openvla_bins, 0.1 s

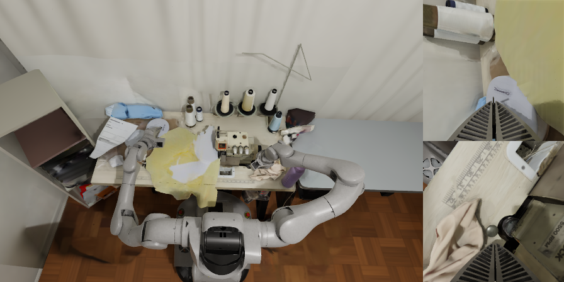R 276 146 1426, -8 30 95, -54 -81 21, 0. L -330 -76 1484, 15 -42 90, -12 89 44, 1. Camera 1324, 2 -52 -85

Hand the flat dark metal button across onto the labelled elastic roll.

128 128 128 128 128 128 0 123 127 134 128 127 126 0
